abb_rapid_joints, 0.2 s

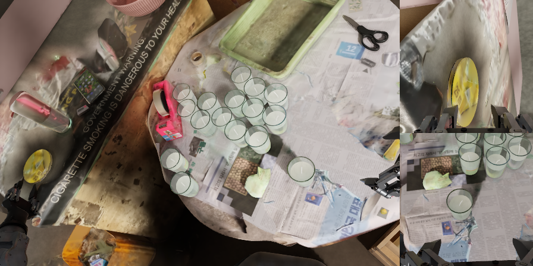R joints -55 -27 16 124 71 -29 -44, 348 -252 284, 23 43 -87, 89 -46 0, 90. L joints 119 -65 -89 -120 -147 -7 -23, 278 676 240, 77 53 -36, 30 19 93, 42. Camera 160 -177 851, 37 40 -84, 13 -91 -38
T_ROB_R: MoveAbsJ [-54.6,-26.7,16.0,123.5,71.3,-28.9,-44.5], vmax, fine, tool0;
T_ROB_R: g_MoveTo 89.5;
T_ROB_L: MoveAbsJ [119.3,-64.9,-88.7,-119.6,-146.6,-7.2,-22.8], vmax, fine, tool0;
T_ROB_L: g_MoveTo 42.3;

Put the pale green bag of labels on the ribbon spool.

T_ROB_L: MoveAbsJ [122.9,-64.8,-93.9,-122.7,-145.1,-4.3,-27.6], vmax, fine, tool0;
T_ROB_L: g_MoveTo 63.1;
